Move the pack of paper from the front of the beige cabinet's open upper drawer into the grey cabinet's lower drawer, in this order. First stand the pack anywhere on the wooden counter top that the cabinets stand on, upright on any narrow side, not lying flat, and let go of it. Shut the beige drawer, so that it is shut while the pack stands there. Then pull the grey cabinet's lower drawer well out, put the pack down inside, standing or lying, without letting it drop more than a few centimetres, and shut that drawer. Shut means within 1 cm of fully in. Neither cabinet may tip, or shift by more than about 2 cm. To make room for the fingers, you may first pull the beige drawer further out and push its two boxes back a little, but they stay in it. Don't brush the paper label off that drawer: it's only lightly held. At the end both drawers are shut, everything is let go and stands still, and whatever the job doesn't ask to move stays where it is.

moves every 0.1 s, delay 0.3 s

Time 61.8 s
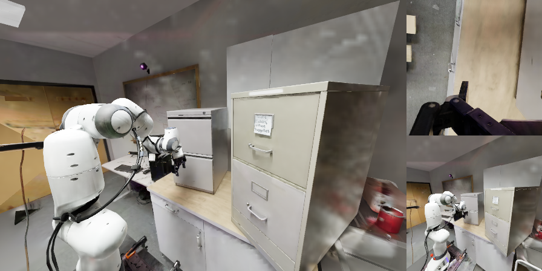C514 R453621475509598519542479588087e413510360

R501501504
R501501504
R501501504
R501501504
R501501503
R501501502
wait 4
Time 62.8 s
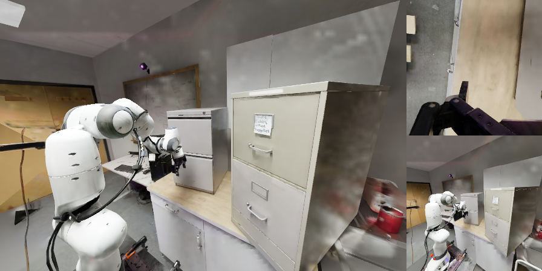C514 R454622476509598519542479588087e413510361

hold
hold
hold
hold
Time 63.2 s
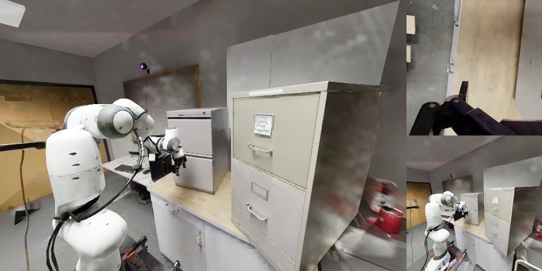C514 R454622476509598519542479588087e413510361

hold
hold
hold
hold
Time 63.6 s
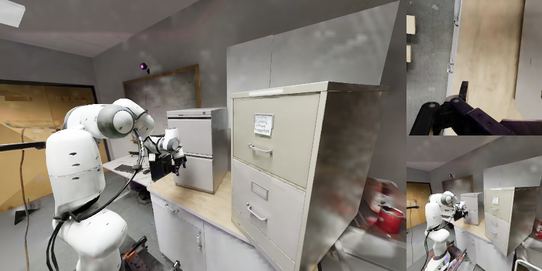C514 R454622476509598519542479588087e413510361

hold
hold
hold
hold
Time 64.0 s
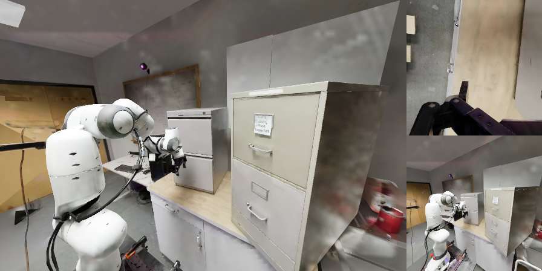C514 R454622476509598519542479588087e413510361

done
